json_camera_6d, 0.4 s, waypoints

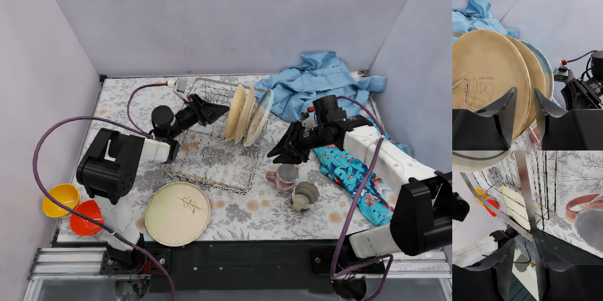R 141 15 793, -68 19 70, 62 66 43, 24. L -8 -135 840, 80 -58 15, 28 14 -95, 22. Camera 849, -2 -51 -86
{"right": {"position": [0.141, 0.015, 0.793], "rotation": [0.379, -0.729, 0.570, 0.623, 0.657, 0.425], "gripper": 0.024}, "left": {"position": [-0.008, -0.135, 0.840], "rotation": [-0.528, -0.802, -0.279, 0.283, 0.144, -0.948], "gripper": 0.022}}

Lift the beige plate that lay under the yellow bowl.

{"right": {"position": [0.141, 0.015, 0.793], "rotation": [0.379, -0.730, 0.569, 0.623, 0.656, 0.426], "gripper": 0.024}, "left": {"position": [-0.045, -0.129, 0.839], "rotation": [-0.497, -0.831, -0.249, 0.320, 0.091, -0.943], "gripper": 0.022}}
